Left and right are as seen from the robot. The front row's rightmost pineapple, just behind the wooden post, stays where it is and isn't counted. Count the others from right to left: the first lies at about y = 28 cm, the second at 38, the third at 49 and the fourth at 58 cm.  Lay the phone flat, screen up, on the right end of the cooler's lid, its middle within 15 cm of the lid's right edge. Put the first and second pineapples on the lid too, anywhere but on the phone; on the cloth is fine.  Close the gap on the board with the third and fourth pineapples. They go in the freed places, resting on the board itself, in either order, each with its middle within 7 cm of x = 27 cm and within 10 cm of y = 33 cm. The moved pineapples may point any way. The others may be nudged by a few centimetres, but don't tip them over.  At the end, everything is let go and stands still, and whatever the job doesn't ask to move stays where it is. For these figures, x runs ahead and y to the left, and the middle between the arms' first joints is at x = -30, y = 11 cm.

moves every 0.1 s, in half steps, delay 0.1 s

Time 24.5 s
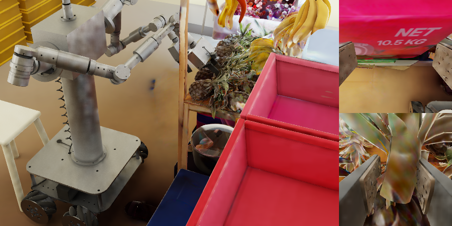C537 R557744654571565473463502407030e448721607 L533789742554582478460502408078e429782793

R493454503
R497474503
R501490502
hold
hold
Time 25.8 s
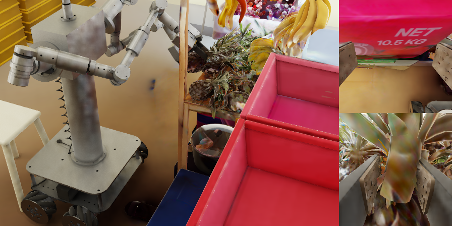C537 R541726664578560482475504403030e448721603 L533789742554582478460502408078e429782793

R437454536499468483490
R448462531501466482490
R457468525503466481490
R461472521503468481490
R465476520503468481490
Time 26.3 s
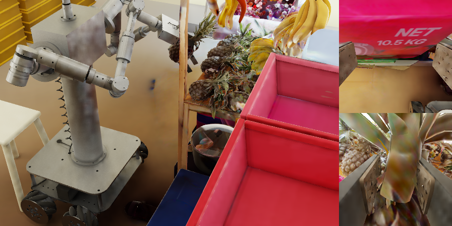C537 R526715673588547508506506400030e448727590 L533789742554582478460502408078e429782793

R467476519503466481490
R469476518503468481490
R469476518503468481490
R472480516502472484490
R476484510503478486490
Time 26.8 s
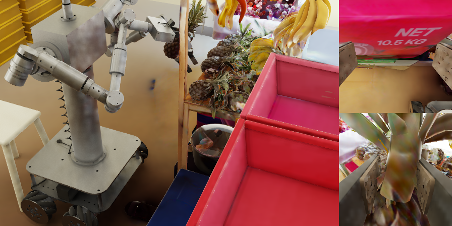C537 R517708679588531536536504407030e445733575 L533789742554582478460502408078e429782793

R487492506501488493490
hold
hold
hold
R500506500499498498490e499498492
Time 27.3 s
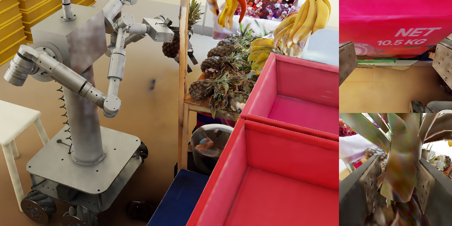C537 R515707680586527543544503410030e444735570 L533789742554582478460502408078e429782793

R496526495492494497490e495494467
R489556490484486494490e488488433
R480590478478478494490e479478400
R466624462473474499490e466468377
R450654441472472506490e449456363
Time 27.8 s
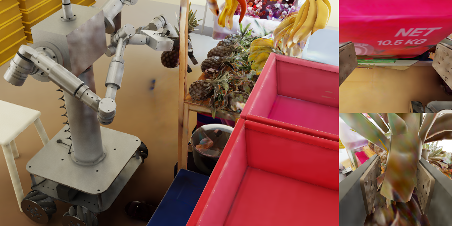C537 R511721677581529550555491417030e439730554 L533789742554582478460502408078e429782793

R432676418474470511490e433446355
R411684395477472518490e416434356
R391678375481478528490e403422368
R378660363488484532490e394414382
R372634361495490533490e389410400
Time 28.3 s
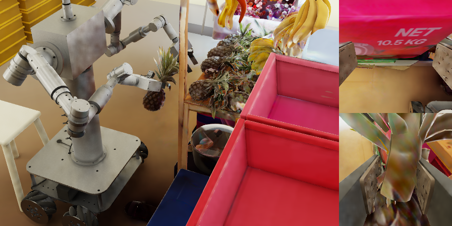C537 R488766653560551561576488436030e420715520 L533789742554582478460502408078e429782793

R375602369500498535490e389410420
R387570385505504531490e398416442
R406544408507508525490e413428459
R431526432505508517490e435446476
R461512460504506509490e461468486
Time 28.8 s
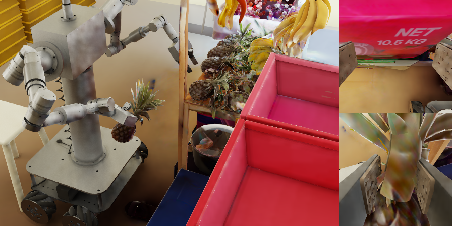C537 R459786624545563563576509436030e396695502 L533789742554582478460502408078e429782793

R485504485e485488496
hold
hold
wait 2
R513508494498502501490e507502501
R545530478496510502490e515520504
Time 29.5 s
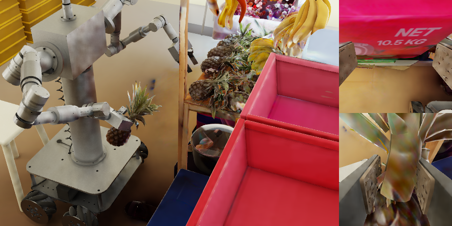C537 R456787621545564563575511435030e392691501 L533789742554582478460502408078e429782793

R586558456494522501490e525546507
R620582435491532500490e532570512
R644600416491540500490e534588518
R657608399491550500490e533602525
R653610386493558499490e528610534
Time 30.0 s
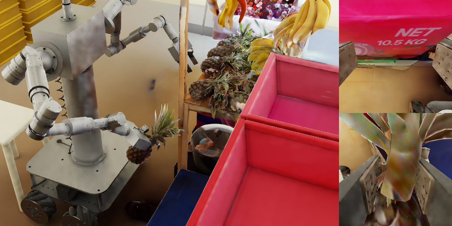C537 R485807603560568543553507415030e399707504 L533789742554582478460502408078e429782793

R640610376496562495490e521612539
R615604374496560495490e512608543
R585594380496556495490e506596543
R557580395499550494490e500580541
R534560422500536496490e497560534
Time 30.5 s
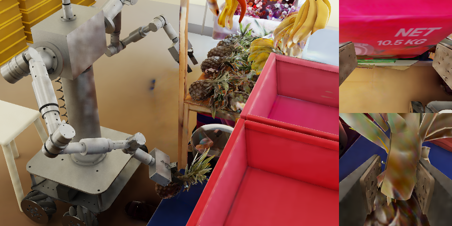C537 R515833570575566503501503400029e403733514 L533789742554582478460502408078e429782793

R516536452499522498490e498536520
R504514483499508498490e500514509
hold
hold
hold
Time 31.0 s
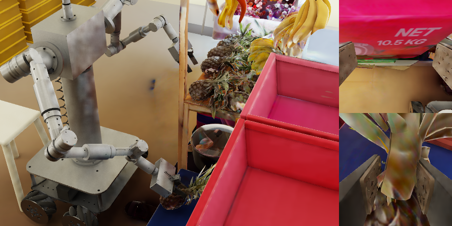C537 R518840562576564492488503401029e403740518 L533789742554582478460502408078e429782793

hold
R500502500
R502506499
R501508497
R500508500
R498508501
R501506502
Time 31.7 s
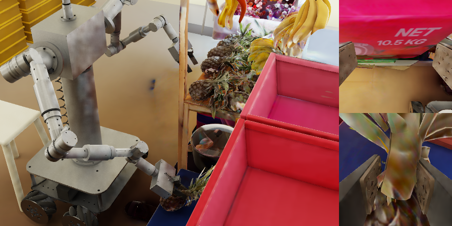C537 R518841561576564492488502401029e403741518 L533789742554582478460502408078e429782793

R501506502
R500508500
R500500500
R500500500
hold
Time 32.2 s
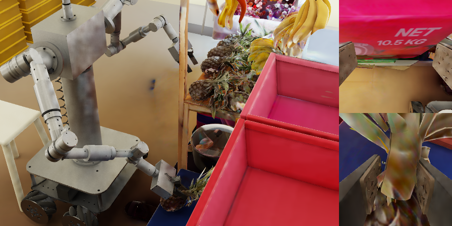C537 R519842562576564492488502401029e403742519 L533789742554582478460502408078e429782793

hold
R498500501500500500533
R496496502500500500533
R496498500500500500524
hold
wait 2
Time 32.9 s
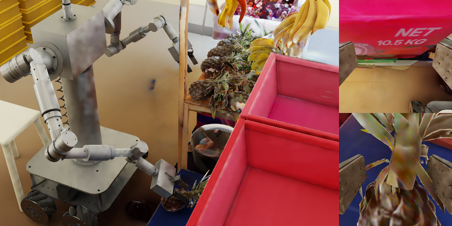C537 R519841562577564493488503401062e402741518 L533789742554582478460502408078e429782793

R477476503
R454454505
R437440516
R428434531498498501500
R446436562498494501500
R469438583498492501500
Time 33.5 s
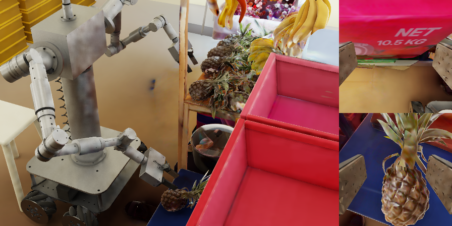C537 R506827568577564493489502401062e398735512 L533789742554582478460502408078e429782793

R477438597499490503500
R479438598499490503500
R481438598500490500500
R479440598500490500500
R479440598498492501500
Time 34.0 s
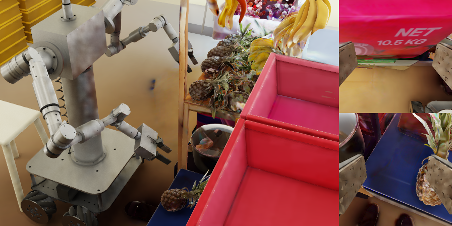C537 R499812593576565499497501400062e405733516 L533789742554582478460502408078e429782793

R480438600498492501500
R483438601500490500500
R485440602500490500500
R490440602500492500500
R494438603500492500500
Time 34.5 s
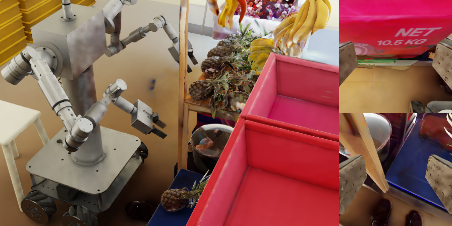C537 R494796618575566504505500400062e419736528 L533789742554582478460502408078e429782793

R503438601500492500500
R508438603500492500500
R518438601499494498500
R524436601501494497500
R537436595501494497500
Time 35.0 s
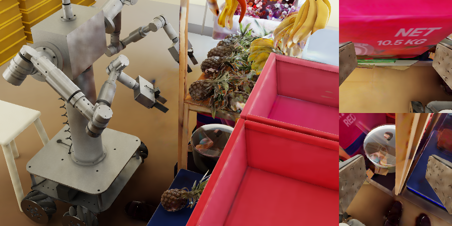C537 R497780645575565508511499401062e434736548 L533789742554582478460502408078e429782793

R548438590500496496500
R557438582502500495500
R562438578503502497500
R571438567506506498500
R577438562509508496500
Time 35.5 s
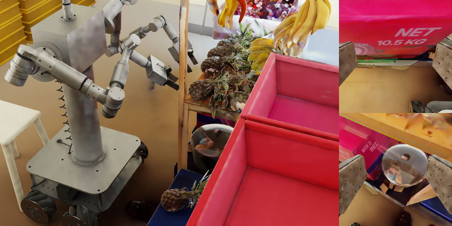C537 R512764666577563509511501401062e445731569 L533789742554582478460502408078e429782793

R585438550510512498500
R588438542511516500500
R590438533513520501500
R592438526515522500500
R594438520515522500500
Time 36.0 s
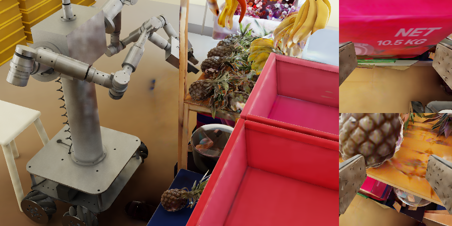C537 R535749676579562504496511401062e449722589 L533789742554582478460502408078e429782793

R592438521515522500500
R578448519513520501500
R564456516511516500500
R533476510506508499500
R507492506
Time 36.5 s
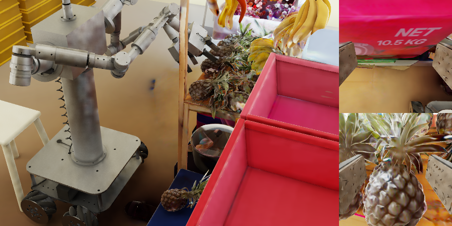C537 R555736680579562497480522405062e450712606 L533789742554582478460502408078e429782793

hold
hold
hold
R510508498
R519514498
R521518498
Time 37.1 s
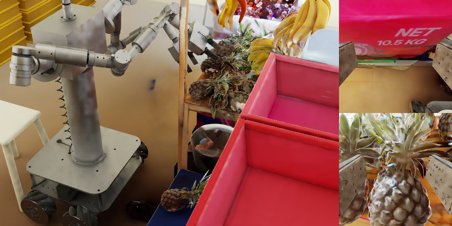C537 R557735680579561498479523405062e450710608 L533789742554582478460502408078e429782793

R511510500
R513510499
R519514498
R521518498
R513510499
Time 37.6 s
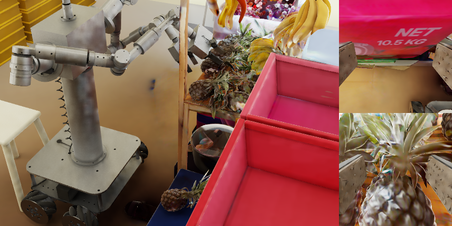C537 R562740679579562497479523405062e449711609 L533789742554582478460502408078e429782793

R513510499
R519516498
R521518498
R513510499
R511508500
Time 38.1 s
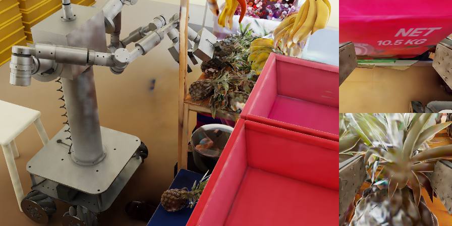C537 R566744679579562497479523405062e448710612 L533789742554582478460502408078e429782793

R516514497
R519514498
R515510500
R505506502500500500460
R500502500500500500460
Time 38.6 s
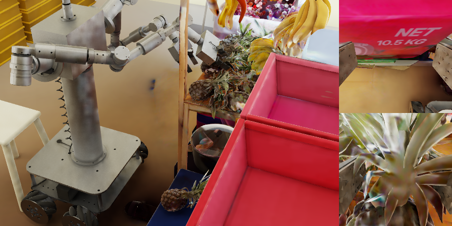C537 R570746679579562498479523405053e448709614 L533789742554582478460502408078e429782793

R500500500500500500460
R500500500500500500471
R500498500500500500473
R500500500498500501473
R500500500498500501473
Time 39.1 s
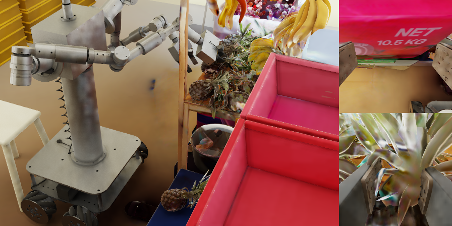C537 R569746679579562498479524405028e448709615 L533789742554582478460502408078e429782793

R496482502
R493464503
R491458504
R493452505
R496472502
